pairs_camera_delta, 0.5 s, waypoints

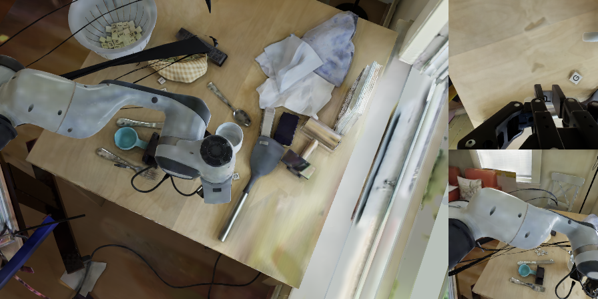R -24 93 1312, -2 27 96, 66 -72 22, 17. Camera 1395, 1 -29 -96

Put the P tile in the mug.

position x=+27 y=-129 z=+21 rotation rx=-0.5 ry=-6.8 rz=-21.5 grip=-17
